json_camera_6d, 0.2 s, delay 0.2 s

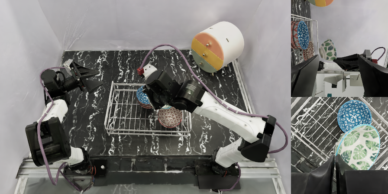R 26 11 795, -42 -11 90, 77 -56 29, 3. L -209 -87 855, 84 -46 27, -3 -55 -84, 71. Camera 960, -2 -52 -85
{"right": {"position": [0.026, 0.011, 0.795], "rotation": [-0.473, -0.820, -0.322, 0.774, -0.562, 0.293], "gripper": 0.003}, "left": {"position": [-0.209, -0.087, 0.855], "rotation": [-0.538, -0.696, 0.475, -0.030, -0.548, -0.836], "gripper": 0.071}}

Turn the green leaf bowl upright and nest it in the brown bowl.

{"right": {"position": [0.058, 0.043, 0.827], "rotation": [-0.682, -0.718, -0.140, 0.725, -0.689, -0.002], "gripper": 0.000}, "left": {"position": [-0.210, -0.088, 0.855], "rotation": [-0.543, -0.700, 0.464, -0.026, -0.538, -0.842], "gripper": 0.071}}
